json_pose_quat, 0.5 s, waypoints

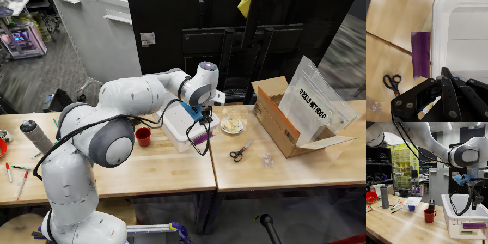R 480 -423 216, 4 0 -100, 89 46 3, 0. Camera -181 -277 976, 66 -5 -75, -7 -100 1
{"arm": {"position": [0.480, -0.423, 0.216], "rotation": [0.017, 0.521, 0.853, 0.010], "gripper": 0.000}}

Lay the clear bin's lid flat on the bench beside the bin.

{"arm": {"position": [0.477, -0.423, 0.210], "rotation": [0.005, 0.515, 0.857, 0.003], "gripper": 0.040}}
